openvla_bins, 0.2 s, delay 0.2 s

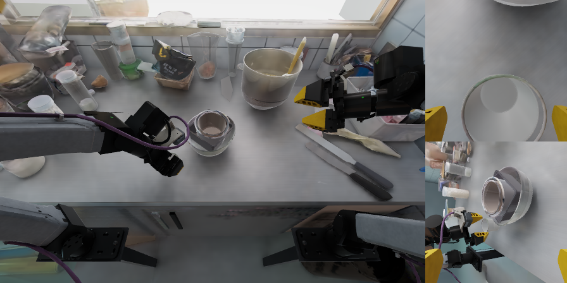R 240 -83 466, -78 -1 62, 56 42 71, 92. L -146 59 579, 25 33 91, 76 52 -39, 81. Camera 568, 1 -61 -79

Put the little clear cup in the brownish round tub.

128 128 128 128 128 128 255 128 128 128 128 128 128 223
